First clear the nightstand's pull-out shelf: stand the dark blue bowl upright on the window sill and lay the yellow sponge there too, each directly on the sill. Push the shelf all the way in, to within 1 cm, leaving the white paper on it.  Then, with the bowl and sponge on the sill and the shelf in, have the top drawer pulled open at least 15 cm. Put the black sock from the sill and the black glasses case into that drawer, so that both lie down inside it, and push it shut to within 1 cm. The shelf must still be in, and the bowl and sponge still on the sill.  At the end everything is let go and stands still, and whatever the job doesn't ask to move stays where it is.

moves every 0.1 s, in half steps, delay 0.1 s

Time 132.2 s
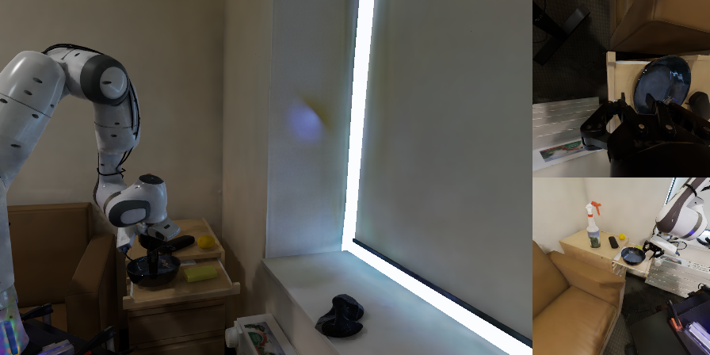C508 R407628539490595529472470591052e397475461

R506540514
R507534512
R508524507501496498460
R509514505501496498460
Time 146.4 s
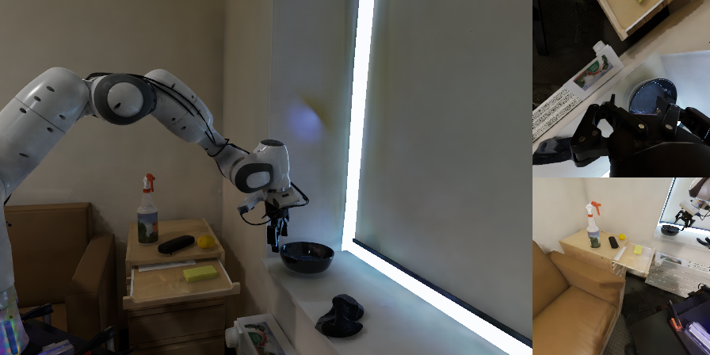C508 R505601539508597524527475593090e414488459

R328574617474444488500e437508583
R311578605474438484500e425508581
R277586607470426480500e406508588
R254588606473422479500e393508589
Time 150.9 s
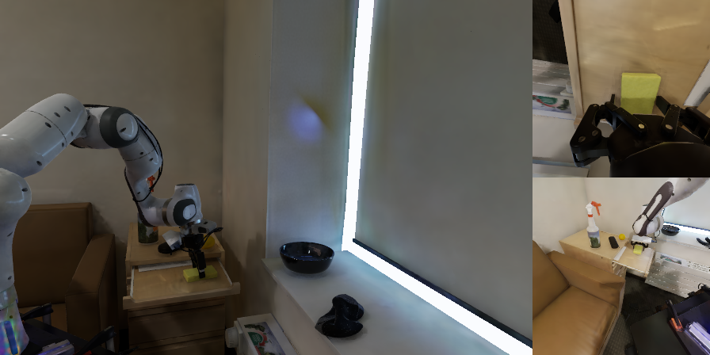C508 R440644573513599505457501590088e390504490

R504502507502496501460
R503498505500498500460
R501498504500498500460
R499500502500498500460
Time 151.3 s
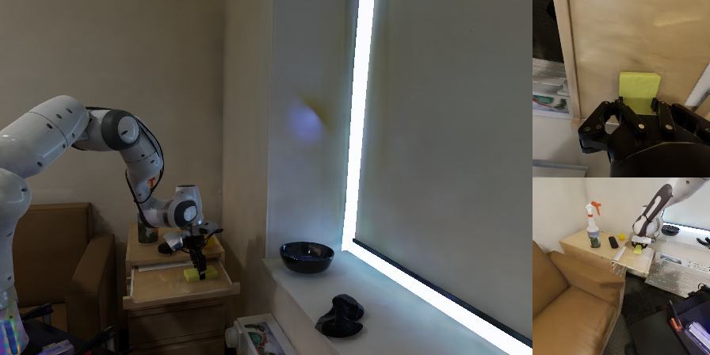C508 R441644574513599506456500590060e391506491

R498502499500498500460
R500502500500500500460
R501500498
hold
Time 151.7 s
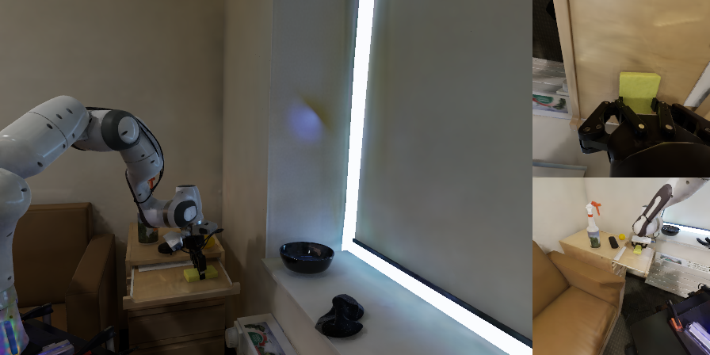C508 R441644574512599506456500590060e391505490

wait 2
R501470498
R501442496
R502408488
R501382475
R500366454
R497360436493500504490
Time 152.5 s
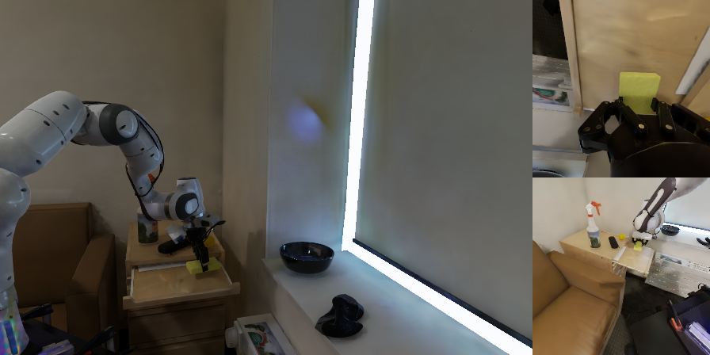C508 R443633577514599509456498590060e390499487

R492376431493500504490
R488394431493500504490
R482430442493500504490
R477462453493500504490
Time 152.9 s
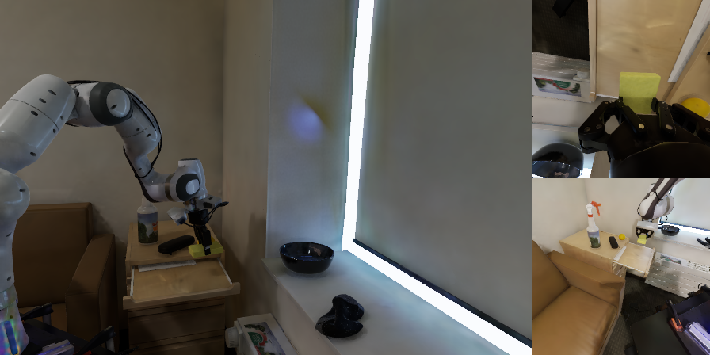C508 R446618572514599509456498590060e389489482

R478482464493500504490
R480492469493500504490
R483492474494500505490
R484490476495500503490
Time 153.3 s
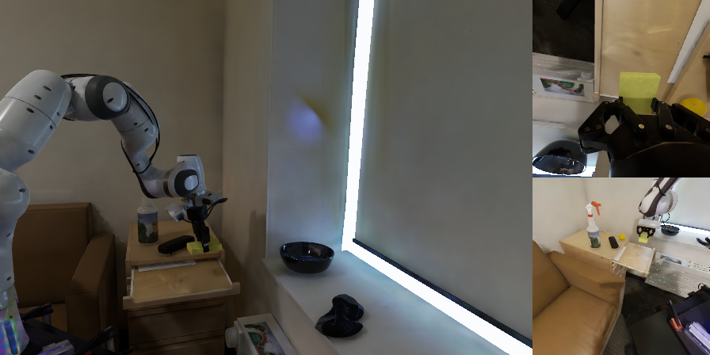C508 R444616570513599508456499590060e388486480

R487488479
R490488484
R495490490
R497496497
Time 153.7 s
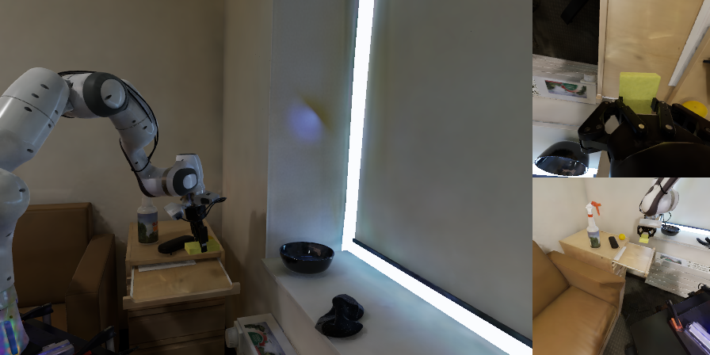C508 R443615567513599506456500590060e388484479

hold
R499504502
R501506504
R501504504
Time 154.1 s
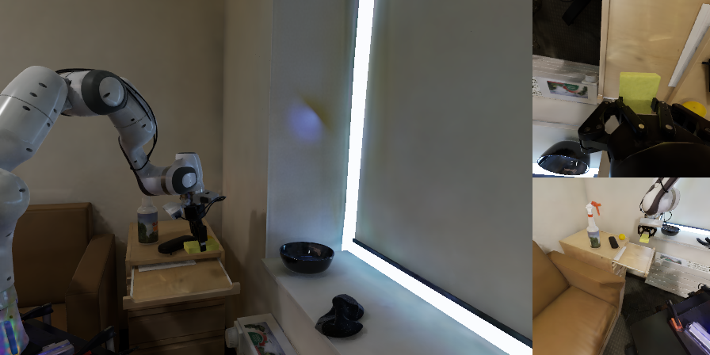C508 R443614567512599506456500590060e388483478

R503504505
R503504505
R503504505
R503504505
R503504505
R503504505
R503504505
R503502505
R505502506
R505500506
R505500506
R503500505
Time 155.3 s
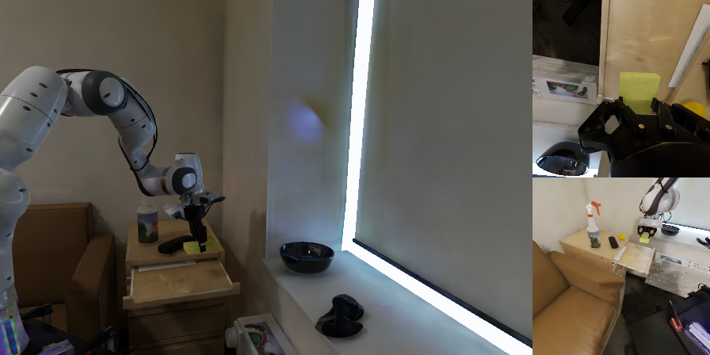C508 R442615567512599506456500590060e388484478

R503500503
hold
hold
hold
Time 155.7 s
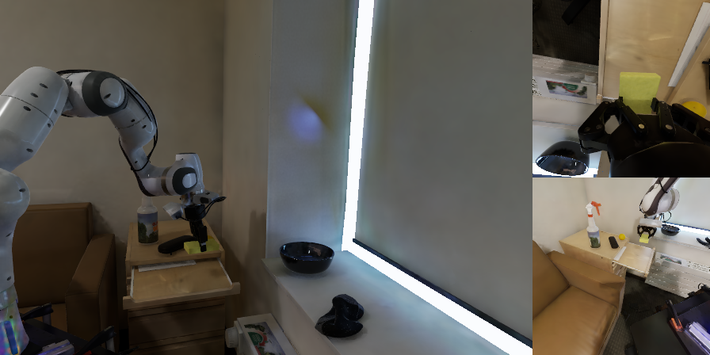C508 R443615567513599506456500590060e388484478

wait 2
R521500479
R542500459
R540500458
R547500443499502502490
R549498436
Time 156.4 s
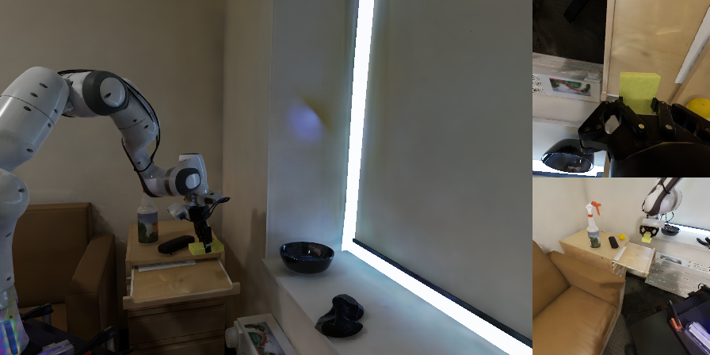C508 R449615563514599505457501590060e390484477

R554496427501502502490
R537494440
R536490436503502505490
R536486431
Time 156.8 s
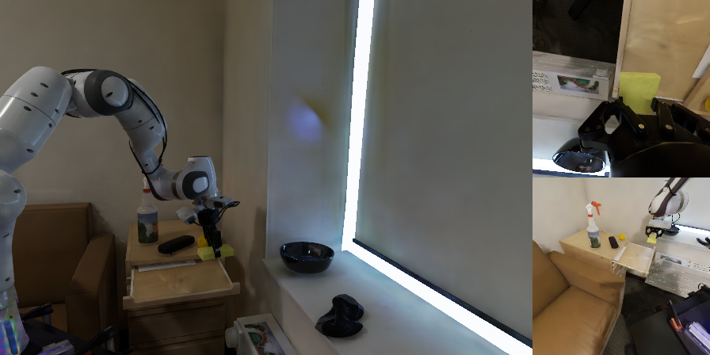C508 R459616555515599505458502591060e393484475

R542484423503502505490
R530484438
R532484437
R533484435503502505490
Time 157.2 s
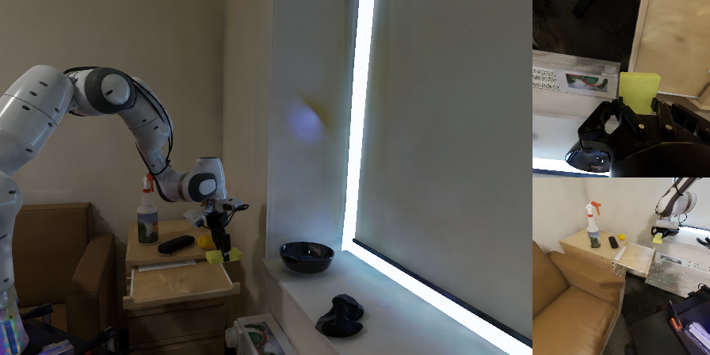C508 R467616547514599504459502591060e397483472

R541486427
R529486440
R532486437503502503490
R534486437
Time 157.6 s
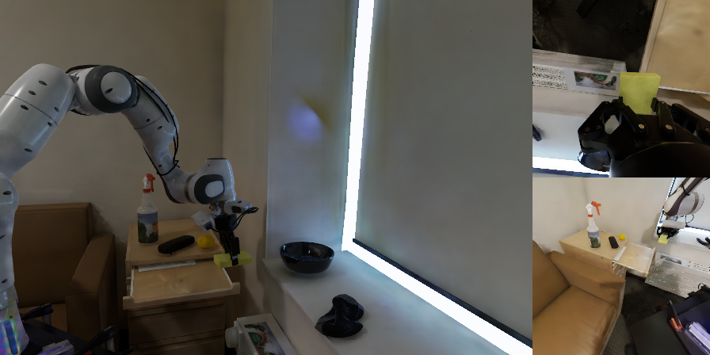C508 R475616539514599504460502592060e400482469

R542486431503502503490
R530486444
R535486442503502505490
R539486441503502505490
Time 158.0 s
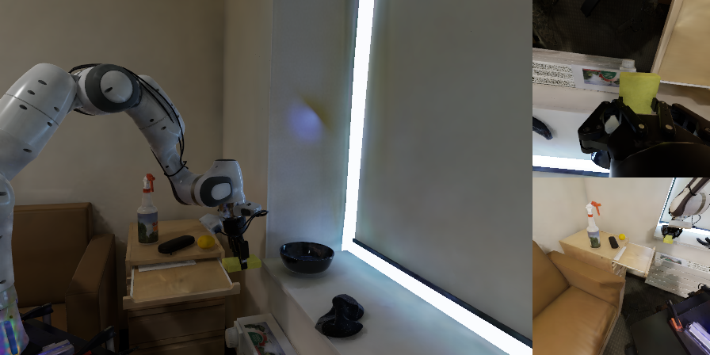C508 R483616531514599504462502592060e403482466

R549484437503504503490
R538484451
R544486453
R549486456
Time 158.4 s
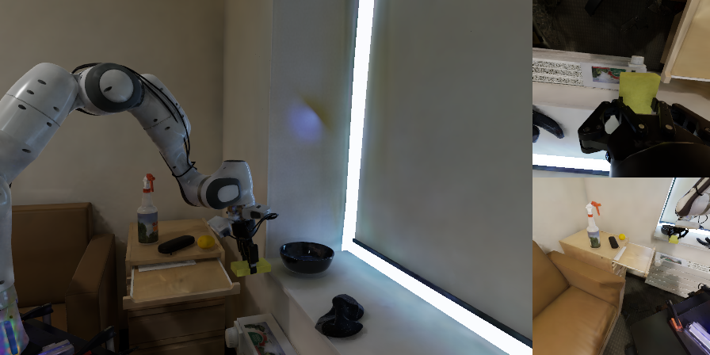C508 R491615522515599503464502593060e406482463

R561488452503502505490
R547492462503502505490
R554498462502502507490
R557502465502502507490
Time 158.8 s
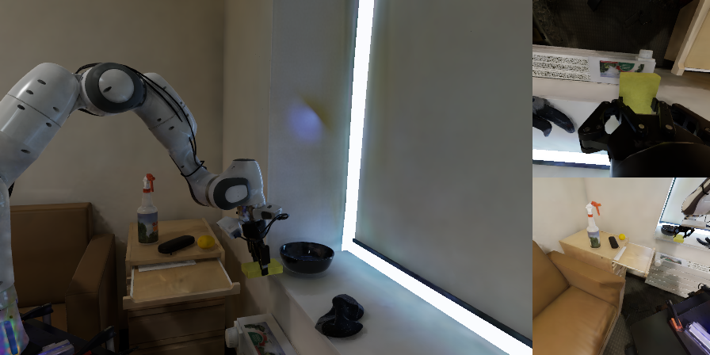C508 R500613515516599504465502594060e409483460

R566502464501502509490
R578502463501502509490
R585502468501502509490
R574502477502502507490
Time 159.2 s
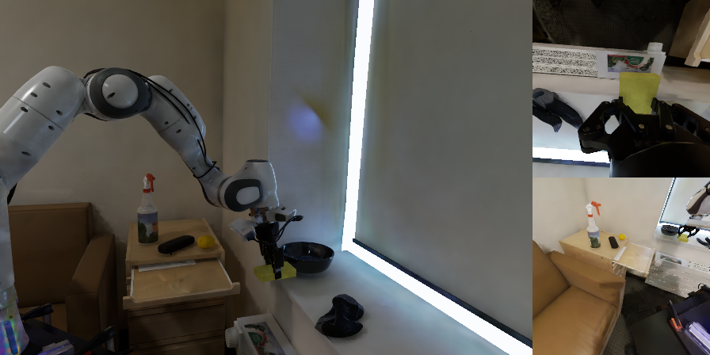C508 R512613509516599504466502594060e414487458

R576504484502502507490
R579504489502502507490
R571504493504502507490
R574504491504502507490
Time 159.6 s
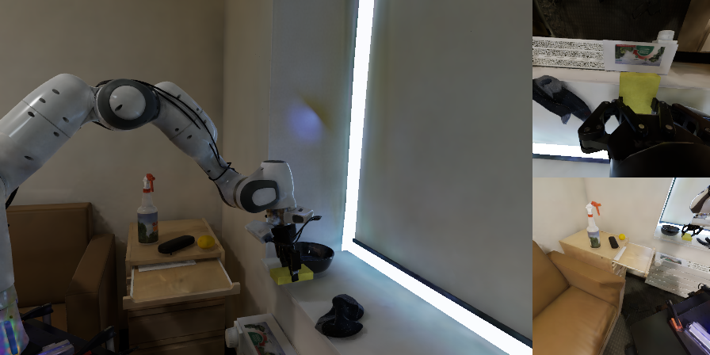C508 R523613506516599503467503594060e419493457

R576506490504502507490
R574516491504502507490
R571526493504502507490
R549544496504502507490
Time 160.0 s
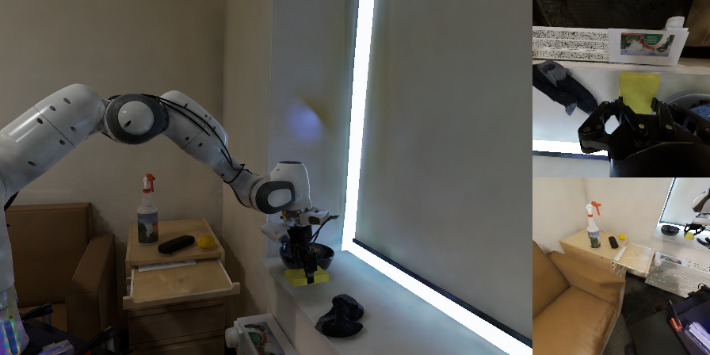C508 R534614503516599502469503595060e424501457

R530556503504502507490
R513556506504500507490
R504546507504500507490
R502526507506500508523
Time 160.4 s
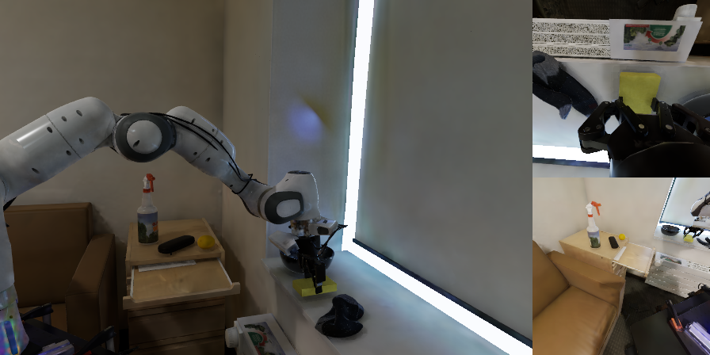C508 R537622503516599502469503595060e428509457

R503508505506500506523
R501498502506500506523
R498496501506500506517
R496498501504500507508
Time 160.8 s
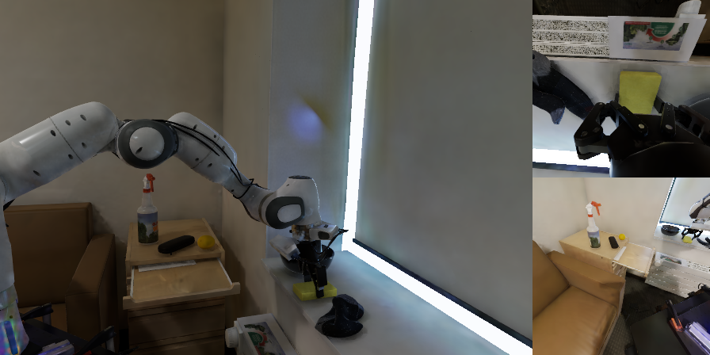C508 R538623503516599502469503595084e428512457

R496498501504500507500
R496498499505500506500
hold
hold
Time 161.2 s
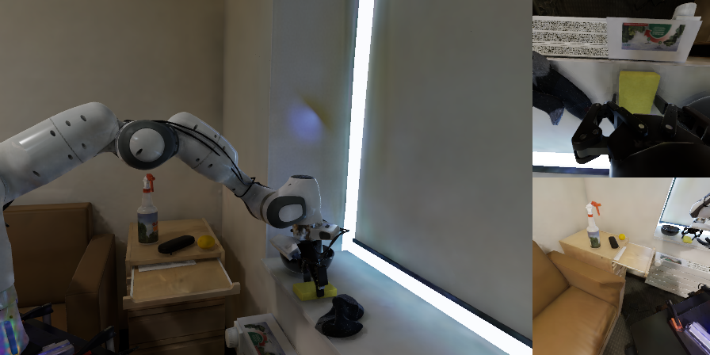C508 R538623503514599504469501595084e429512456

hold
R498500501
hold
R496478501
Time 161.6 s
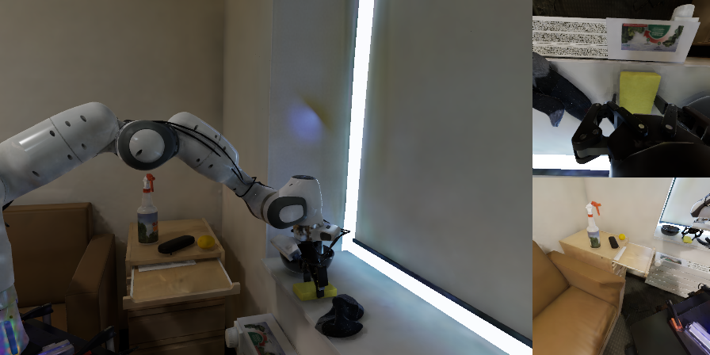C508 R538623503513599505469500595084e429512456

R492456498
R487436496498500499505
R478418491498500501505
R462412486498500501505
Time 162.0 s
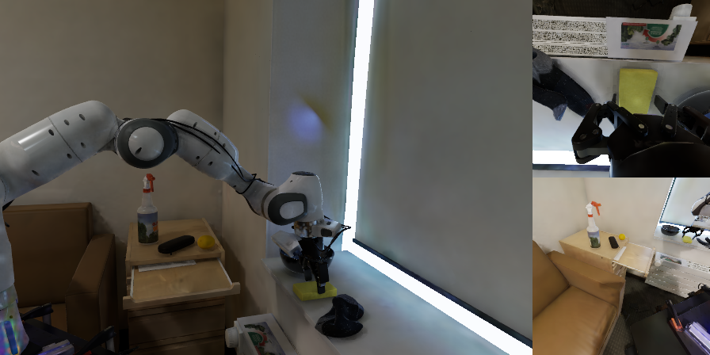C508 R539618504514599505469499595089e428509455

R450414480
R442424478
R437434474
R444454477
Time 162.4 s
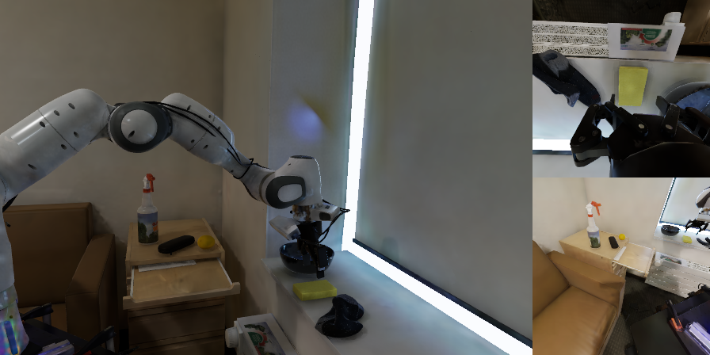C508 R536607504514599506469499595089e425501454

R455472478
R466486481
R474494484
R479496487
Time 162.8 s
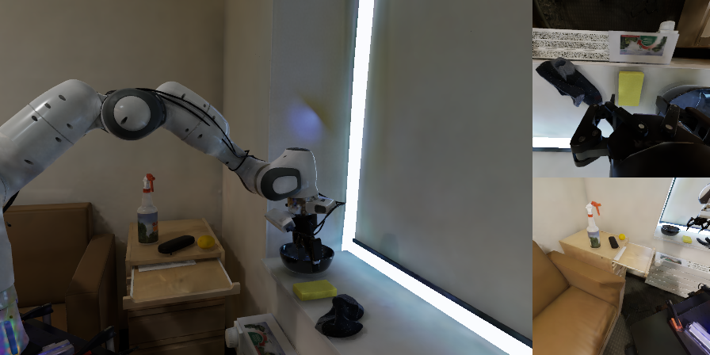C508 R533604502513599506469499595089e423495453

R483496488
R487500488
R493504489
R500506494
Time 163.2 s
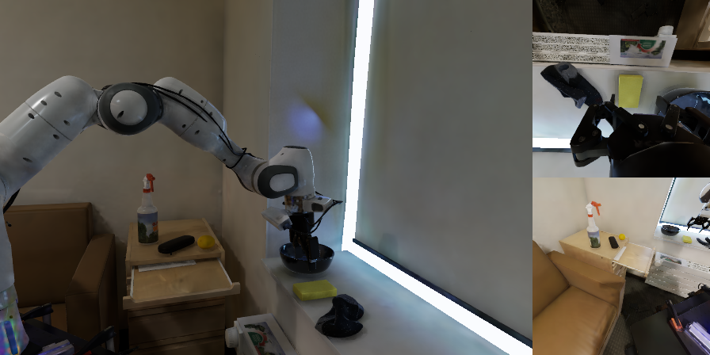C508 R530603501512599505468499595089e421493453

R503506497
R506504500
R506502502
R506500502
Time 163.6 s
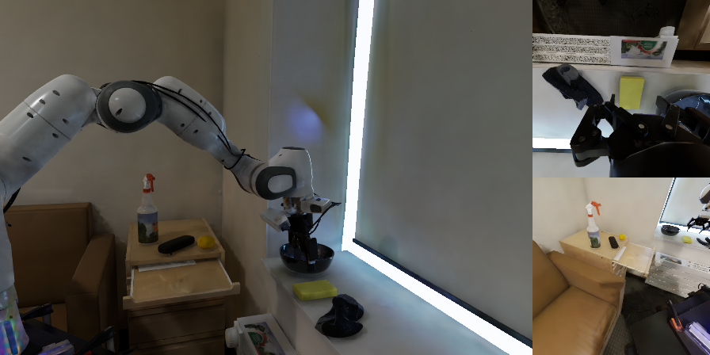C508 R530603501513599504469500595089e421492453

R506500502
R506502502
R504502501
R503502503
R503502503
R503502503
R503500503
R504500501
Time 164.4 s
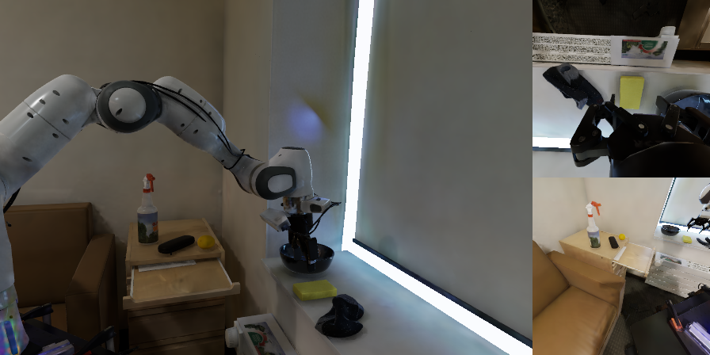C508 R530603501513599504468500595089e421492453

R504502501
R504502501
R504502501
R504504501
R502504501
hold
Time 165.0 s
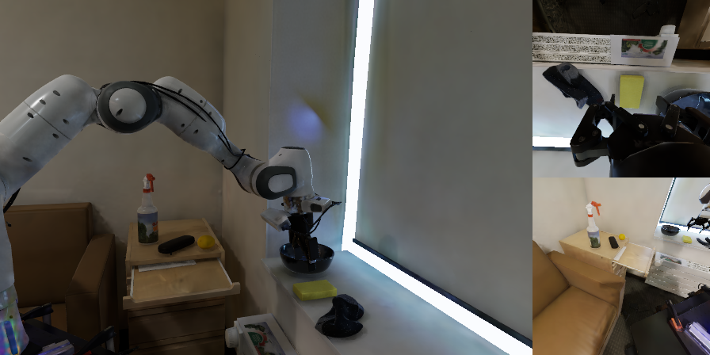C508 R530603501513599504469500595089e421493453

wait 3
R494502500501500502500e500498500
R482512505504498507500e500500500
R461528511507496512500e500500500
R433546519513492521500e500500500
